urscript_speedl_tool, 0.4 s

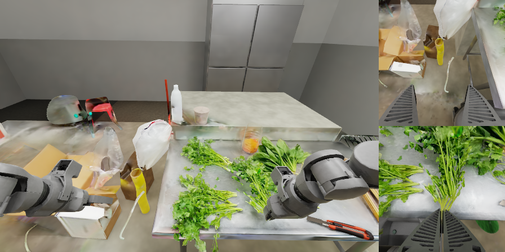R 293 561 307, 0 96 27, 100 -1 2, 3. L -343 519 337, -1 87 50, 100 1 0, 119. Base. Camera 636, 1 51 86, 100 -1 0

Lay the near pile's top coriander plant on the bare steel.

speedl(in_tool([-0.025, 0.009, 0.054, -0.03, -0.01, 0.22]), a=5) # right
rq_move(253) # right
speedl(in_tool([0.000, 0.000, 0.000, 0.00, 0.00, 0.00]), a=5) # left
rq_move(2) # left
set_base([0.000, 0.000, 0.000])
